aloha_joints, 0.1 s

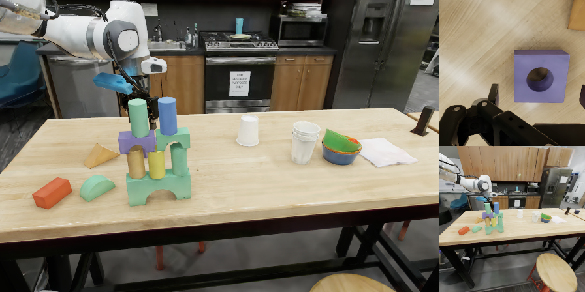R joints -6 39 -11 -75 6 114 12, 714 -180 96, 0 -3 -100, 48 88 -2, 87. Camera -56 -476 487, 87 7 -50, 9 -100 3
[-0.107, 0.673, -0.187, -1.302, 0.104, 1.988, 0.204, 0.99]

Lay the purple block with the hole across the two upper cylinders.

[-0.130, 0.752, -0.163, -1.230, 0.132, 1.982, 0.169, 1.00]
